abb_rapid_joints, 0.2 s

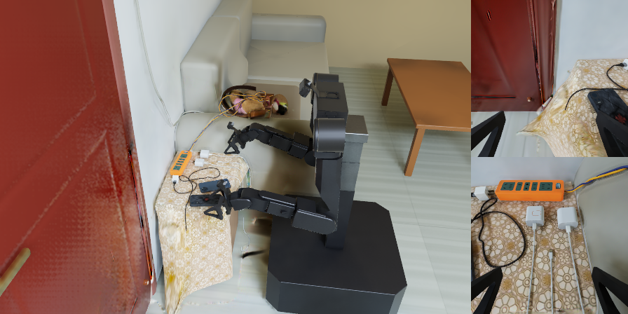R joints -1 4 -2 -107 -6 -1 58, 440 -230 99, 77 1 -63, -2 -100 -4, 99. L joints -4 -5 0 105 5 0 -31, 448 225 109, 94 -1 -34, -2 -100 0, 99. Camera 162 1500 1239, 11 -82 -56, -99 -14 0
T_ROB_R: MoveAbsJ [-1.2,4.2,-2.0,-107.4,-6.2,-1.1,58.0], vmax, fine, tool0;
T_ROB_R: g_MoveTo 99.4;
T_ROB_L: MoveAbsJ [-3.7,-5.0,0.5,104.8,5.1,0.0,-31.3], vmax, fine, tool0;
T_ROB_L: g_MoveTo 99.3;

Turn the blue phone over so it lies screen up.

T_ROB_R: MoveAbsJ [-1.5,3.8,-0.7,-107.3,-5.6,-0.5,59.3], vmax, fine, tool0;
